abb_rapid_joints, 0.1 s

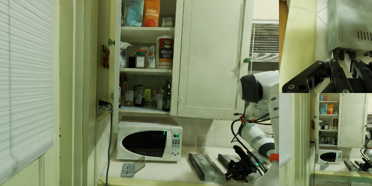R joints -31 21 -23 -130 64 122 7, 398 -309 27, 49 45 -75, 85 -42 30, 20. Camera -94 486 553, 92 -39 -6, -39 -92 4
MoveAbsJ [-30.8,20.8,-23.0,-130.2,64.4,122.0,7.1], vmax, fine, tool0;
g_MoveTo 20.2;

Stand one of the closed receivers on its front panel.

MoveAbsJ [-30.8,22.0,-22.9,-129.2,64.7,122.2,6.0], vmax, fine, tool0;
g_MoveTo 19.8;
